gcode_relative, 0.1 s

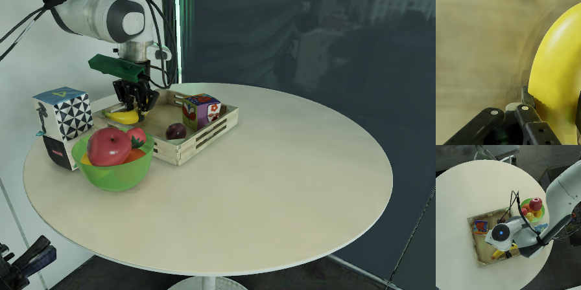R 644 193 30, -1 13 -99, -19 97 13, 35. Camera 147 -429 368, 72 49 -49, 57 -82 3

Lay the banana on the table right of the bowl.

G91 G1 X0.2 Y-0.2 Z5.1 A0.0 B0.0 C0.0 S0.3
